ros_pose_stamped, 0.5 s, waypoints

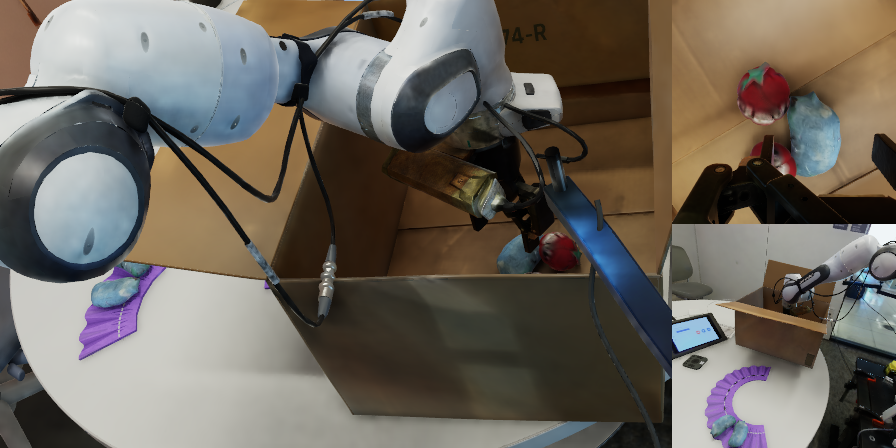R 648 -233 72, -9 4 -99, 44 90 0, 75. Camera -4 -561 871, 56 48 -67, 31 -88 -36
pose: {position: {x: 0.6484, y: -0.2332, z: 0.0722}, orientation: {x: -0.223, y: -0.974, z: -0.011, w: 0.049}}
gripper: {position: 0.0746}

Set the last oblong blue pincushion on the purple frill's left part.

pose: {position: {x: 0.6506, y: -0.2400, z: 0.0668}, orientation: {x: -0.144, y: -0.988, z: -0.009, w: 0.049}}
gripper: {position: 0.0740}
